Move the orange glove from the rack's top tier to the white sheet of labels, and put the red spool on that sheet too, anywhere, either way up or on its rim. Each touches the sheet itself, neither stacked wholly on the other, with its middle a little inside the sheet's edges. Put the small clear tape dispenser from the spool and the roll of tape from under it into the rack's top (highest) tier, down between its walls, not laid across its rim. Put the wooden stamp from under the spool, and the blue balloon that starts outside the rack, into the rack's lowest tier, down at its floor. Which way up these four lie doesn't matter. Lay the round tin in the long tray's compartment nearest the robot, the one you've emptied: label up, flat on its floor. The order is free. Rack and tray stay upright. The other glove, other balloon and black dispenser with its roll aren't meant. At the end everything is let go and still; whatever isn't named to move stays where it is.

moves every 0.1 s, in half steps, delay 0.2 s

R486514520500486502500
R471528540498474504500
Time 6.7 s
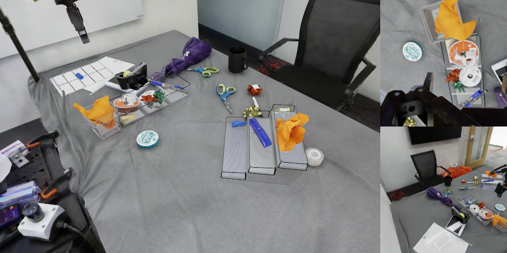C542 R412580445514598487461517590087e334473364

R457542557498460506460
R451552567498454508460
R453554569498450510460
R455554569498450510470
R459552569498450510480
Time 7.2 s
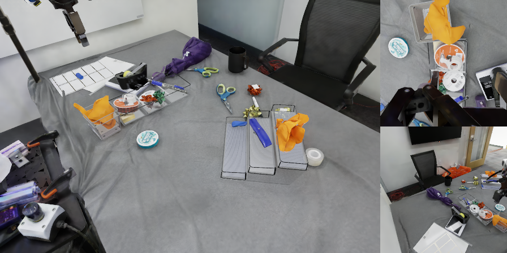C542 R404587453513599489442517580064e338474368

R459548573498450508490
R461548575498448508500
R461548577498448508500
R461548577498448508500
R461550577498448506500
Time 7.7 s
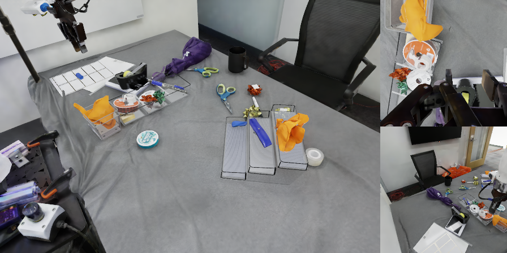C542 R394597465510599491420513559043e345474375

R461550577498448506500
R461550579498448506500
R459550579500448508500
R459552581500448508500
R461552581500448506500
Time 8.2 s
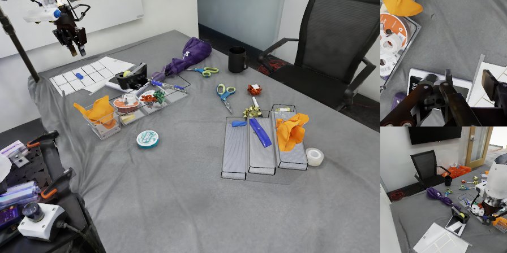C542 R385606477508599493405510531043e352477385

R461552581500448506500
R459552581500450506500
R457552581502450506500
R457552583502450506500
R457554583502448506500
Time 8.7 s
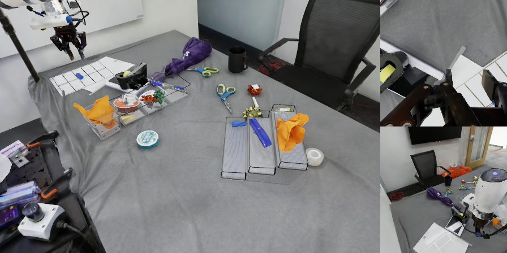C542 R377614488507600494400507504043e359482394

R459554583502448506500
R459554583502448506500
R459554585502448506500
R457554585502448506500
R457554585504448506500
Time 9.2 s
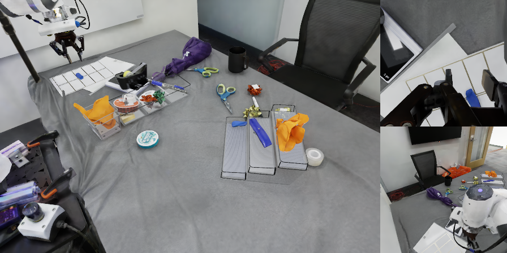C542 R367624502504600497405503470043e366491406

R459552581504452504500
R471540564502464504500
R477534558502468502500
R481528552502470502500
R483524548502472500500
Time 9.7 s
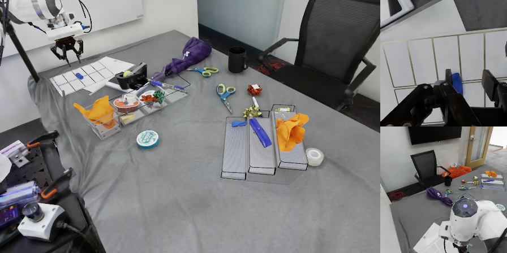C542 R358633513501600499416500446043e369501416

R485522542502476500500
R489518534500480500500
R494514528500484500500
R498512524500486500500
R498510522500486498500
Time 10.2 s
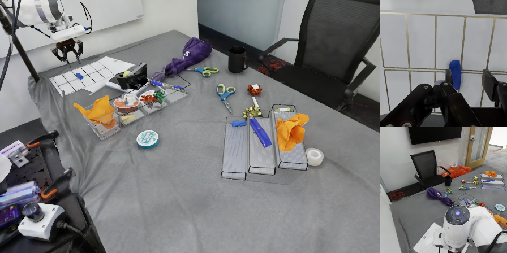C542 R354637519500600500423500436043e370506421

R498510522498486498500
R496510520498486498500
R496508518498488498500
R500506514498490498500
R504504510498492498500
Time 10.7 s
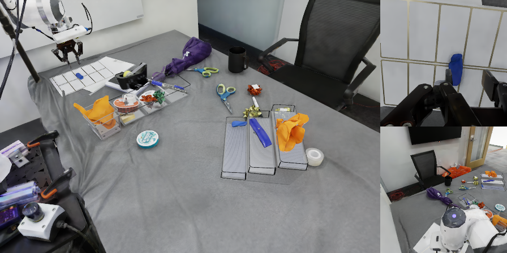C542 R353639522499600501427500431043e370509423

R506502508498494498500
R508500506
R508500504
R506500504
R504500504
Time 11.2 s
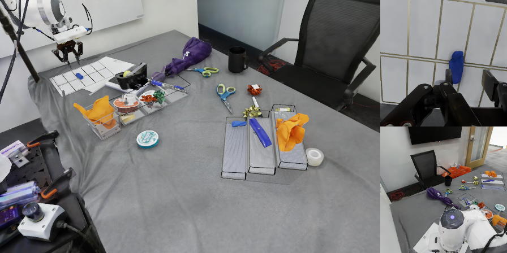C542 R353639523499600500428499430043e370510424

hold
hold
hold
hold
hold
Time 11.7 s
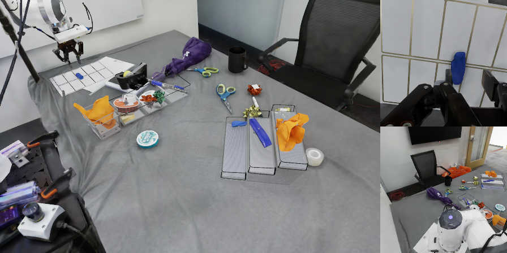C542 R353639523500600500430500429043e370511424

hold
R494498508
R488498516500498498500
R482500522
R482500522502498500500
R484502522502498500500
R490504518
R492504518
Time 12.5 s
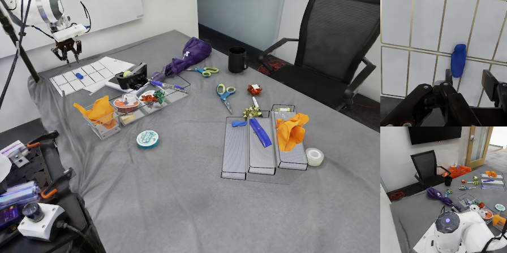C542 R350639526500600500431500428043e369512425

R494504514500498500500
R496502512
R496502510
R498502508
R500502506
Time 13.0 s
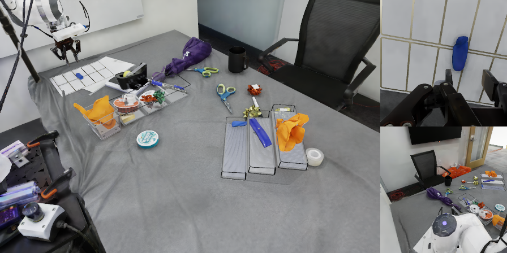C542 R348639528500600500432500427043e368514427

hold
hold
hold
hold
hold
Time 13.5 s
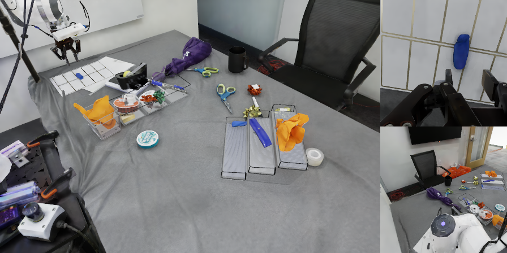C542 R348639529500600500432500427043e368516428

R502518502500502500500
R502536504
R502552508500506498500
R504562512500508498500
R502560514502508500500
R500552516504510500500
R500536516504508500500
R500528514506508500500
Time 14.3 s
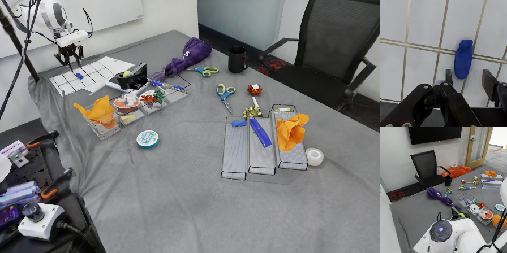C542 R349649529500600498432498427043e368520431

R500524514506508500500
R500520512506508500500
R500520508506508498500
R498520508504508498500
R498520506504506498500
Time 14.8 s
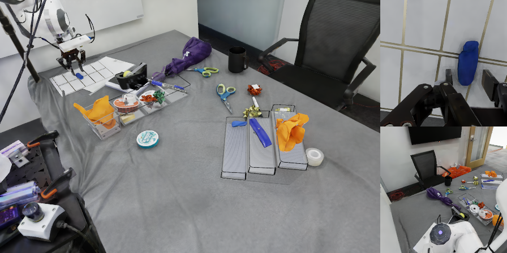C542 R349654529500600498431498427043e368524432

R498516506504506500500
R500514504506506500500
R500512502506508500500
R500508502506508500500
R500504502504508500500
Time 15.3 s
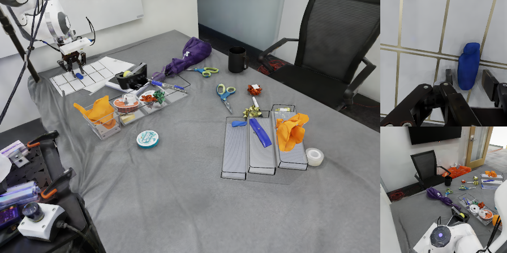C542 R349656529500600498431498427043e367526433

R498502502504506500500
R498502502504506500500
R498502502504506500500
R500502500504506498500
hold
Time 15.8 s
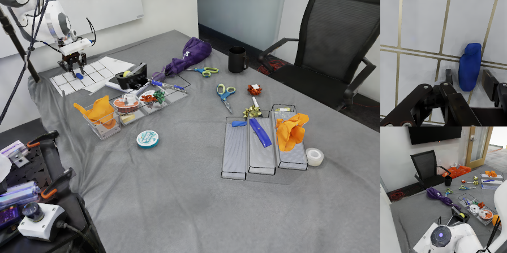C542 R349657530500600499430499428043e368526433

R498500494
R498498494
R500496494500500500460
R500496494500500500460
R500498494500500500460
